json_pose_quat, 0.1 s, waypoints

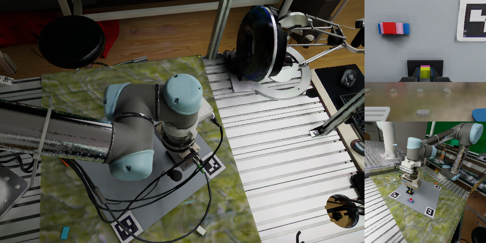R 587 3 34, 0 0 -100, 40 -91 0, 15. Camera 494 -272 812, 16 44 -88, 97 -22 7
{"arm": {"position": [0.587, 0.003, 0.034], "rotation": [0.001, -0.978, -0.207, -0.002], "gripper": 0.015}}

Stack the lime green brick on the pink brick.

{"arm": {"position": [0.587, 0.002, 0.031], "rotation": [-0.002, -0.978, -0.208, -0.001], "gripper": 0.000}}
